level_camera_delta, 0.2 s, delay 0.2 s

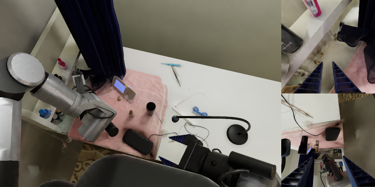R 91 699 70, -62 69 36, -50 0 -87, 74. L -281 768 311, -53 56 63, 85 35 40, 25. Camera 818, 0 93 37, 100 0 0

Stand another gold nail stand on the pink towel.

R500500500500500500501 L471523471519470499499
